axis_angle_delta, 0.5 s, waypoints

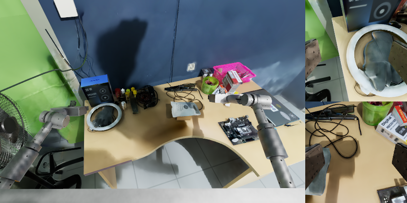R 727 -397 216, 73 0 -68, 0 -100 0, 78. L 672 450 178, 74 1 -68, 1 -100 0, 78. Base. Camera 83 -1 862, 69 0 -73, 0 -100 0

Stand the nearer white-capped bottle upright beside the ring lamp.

right position: 0.0 0.0 0.0
left position: 0.0 0.0 0.0; rotation: 0.59 -0.78 -0.23 0.1
base: 2.0 -1.3 -2.7
